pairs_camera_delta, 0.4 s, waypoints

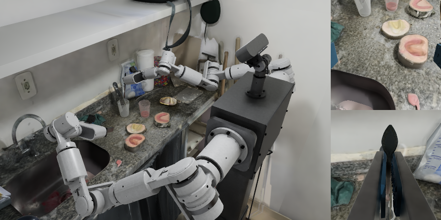R -222 -174 1492, -68 3 73, 67 -39 63, 4. L -289 76 1206, 29 -1 96, 93 21 -29, 94. Camera 948, 0 -83 -56

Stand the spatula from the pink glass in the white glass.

R: position x=-28 y=+15 z=-11 rotation rx=+4.1 ry=-1.9 rz=-7.3 grip=-4 | L: position x=+0 y=+0 z=+0 rotation rx=-0.1 ry=+0.0 rz=+0.0
